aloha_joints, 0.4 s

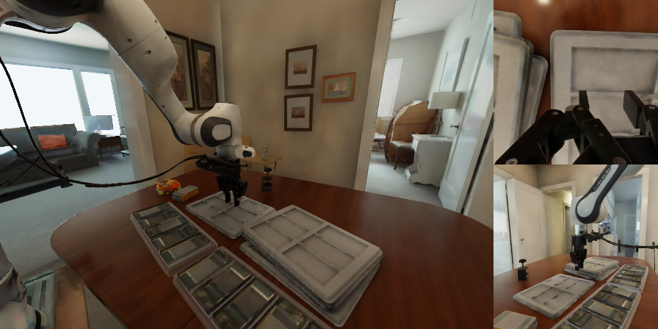R joints -3 21 7 -121 -6 143 1, 580 40 98, 1 -1 -100, -13 99 -1, 42. Camera 181 -494 438, 64 72 -29, 74 -67 -2
[-0.052, 0.373, 0.123, -2.119, -0.099, 2.502, 0.024, 0.47]

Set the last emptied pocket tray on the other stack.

[0.093, 0.638, 0.130, -1.805, -0.127, 2.426, 0.203, 0.47]
